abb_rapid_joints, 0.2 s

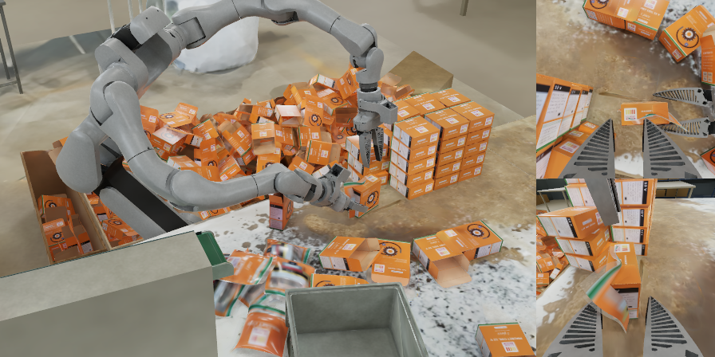R joints -6 -21 -61 -79 38 -36 19, 602 178 52, 34 72 -60, 89 -46 -5, 77. L joints -65 27 138 -60 -107 61 -22, 631 262 171, 16 -8 -98, -46 -89 0, 49. Camera 908 -1462 1270, -28 78 -56, 94 34 0
T_ROB_R: MoveAbsJ [-5.8,-20.8,-60.6,-79.3,38.2,-35.5,19.4], vmax, fine, tool0;
T_ROB_R: g_MoveTo 76.5;
T_ROB_L: MoveAbsJ [-64.8,27.5,138.4,-59.6,-106.8,61.1,-21.6], vmax, fine, tool0;
T_ROB_L: g_MoveTo 49.1;

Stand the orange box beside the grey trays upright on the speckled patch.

T_ROB_R: MoveAbsJ [-6.0,-21.7,-60.3,-80.8,38.6,-36.4,19.2], vmax, fine, tool0;
T_ROB_R: g_MoveTo 77.4;
T_ROB_L: g_MoveTo 48.7;
